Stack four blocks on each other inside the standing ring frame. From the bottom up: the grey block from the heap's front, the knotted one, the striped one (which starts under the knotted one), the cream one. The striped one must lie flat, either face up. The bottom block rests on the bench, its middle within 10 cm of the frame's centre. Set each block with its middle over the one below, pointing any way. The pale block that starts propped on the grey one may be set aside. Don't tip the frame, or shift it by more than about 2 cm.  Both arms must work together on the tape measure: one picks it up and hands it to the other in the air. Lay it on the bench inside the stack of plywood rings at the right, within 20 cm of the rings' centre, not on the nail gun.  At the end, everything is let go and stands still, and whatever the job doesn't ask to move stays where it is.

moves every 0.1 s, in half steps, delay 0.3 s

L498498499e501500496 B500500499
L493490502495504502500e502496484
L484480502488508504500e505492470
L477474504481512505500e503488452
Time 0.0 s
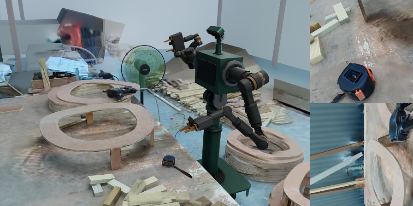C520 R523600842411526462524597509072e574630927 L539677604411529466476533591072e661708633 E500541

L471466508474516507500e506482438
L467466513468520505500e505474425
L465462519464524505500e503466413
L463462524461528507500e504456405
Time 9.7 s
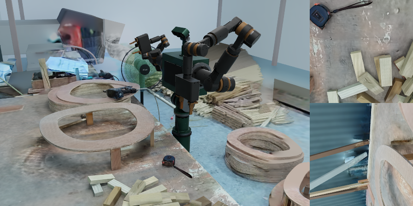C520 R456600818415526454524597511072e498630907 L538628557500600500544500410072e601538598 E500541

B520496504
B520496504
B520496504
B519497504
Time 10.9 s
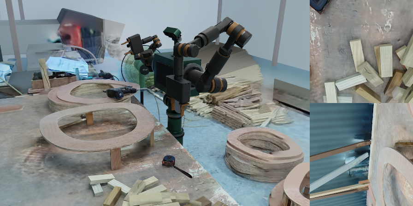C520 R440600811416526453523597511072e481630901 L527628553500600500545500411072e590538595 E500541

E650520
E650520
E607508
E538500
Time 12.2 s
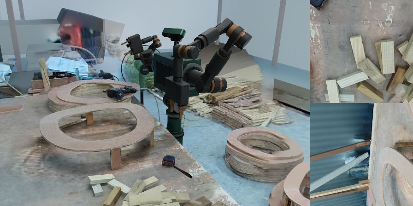C520 R440600811416526453523597511072e480630901 L526630550499600501543502410072e589539592 E530545

L513646377505520511500e493610393
L533658386505518508500e496618402
L550658401503514505500e503616420
L559644421501510502500e509604440
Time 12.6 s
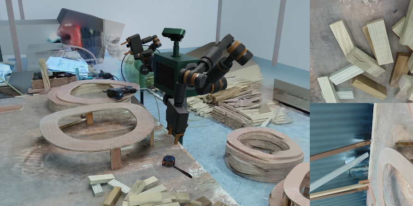C520 R440600811416526453523597511072e480630901 L522652524487599507524510404072e586558569 E530545

L553614446500508500500e511582457
L538572471e506550477
L516528492e502518492
L504506500
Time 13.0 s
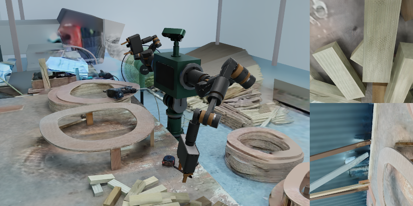C520 R440600811416526453523597511072e480630901 L532683504485598510514512402072e587579553 E530545

hold
hold
hold
L492508498500500500489
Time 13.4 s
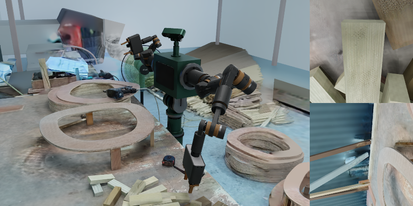C520 R440600811416526453523597511072e480630901 L536690502486599510513512402072e587585551 E530545

L484518498500500500489
L484524501500500500495
L484524501
L486524500
L484526501
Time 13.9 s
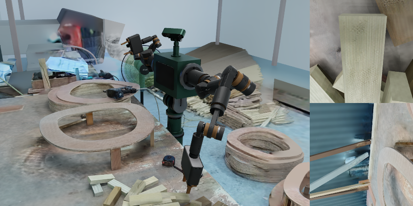C520 R439600811416526453523597511072e480630901 L534692502486599510512512401063e586586550 E530545

L484524501
L487522501
L491524501
L497528502
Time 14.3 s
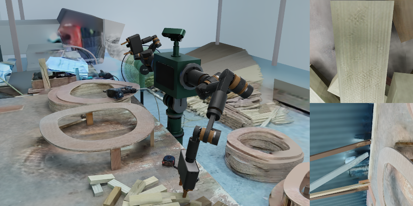C520 R439600811416526452523597511072e480630901 L531696501485598510512512401063e583589549 E530545

L498530504
L497530502
L497528502
L499518503
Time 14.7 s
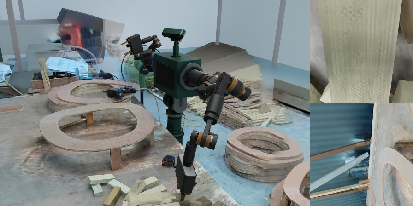C520 R439600811416526452523597511072e480630901 L528701501486599509512511401063e580592548 E530545

L501506502502502499460
L500500500500502500460
L500500500500500500460
L500498500500500500460
